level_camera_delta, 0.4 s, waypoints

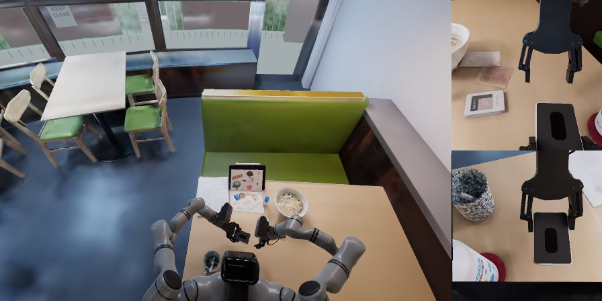R 205 1167 359, -32 94 11, 32 0 95, 65. L 95 1184 390, 68 71 -20, -28 0 -96, 61. Camera 1288, 2 76 65, 100 -2 0

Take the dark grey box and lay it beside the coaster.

R498500499500495500501 L500500500500500500460
